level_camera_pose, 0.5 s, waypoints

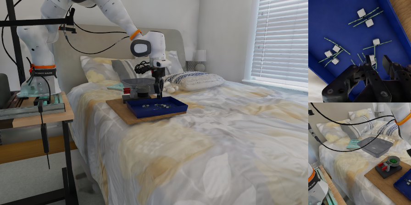R 31 254 1093, 6 100 3, 26 -5 97, 31. Camera 344, 0 25 97, 100 0 0
R508563523506600503526495597031

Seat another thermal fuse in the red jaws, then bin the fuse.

R508564523505600503571495570030
